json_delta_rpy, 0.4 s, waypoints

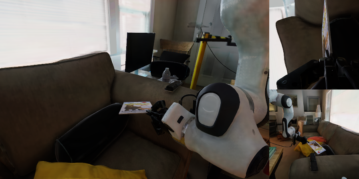R 423 385 452, 84 -47 -27, -18 22 -96, 4. Camera 235 795 756, 49 -77 -41, -84 -54 1

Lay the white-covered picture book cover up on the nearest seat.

{"arm": {"position": {"x": -24.2, "y": 22.4, "z": -83.7}, "rotation": {"roll": 10.1, "pitch": 4.3, "yaw": 6.4}, "grip": 0.00}}
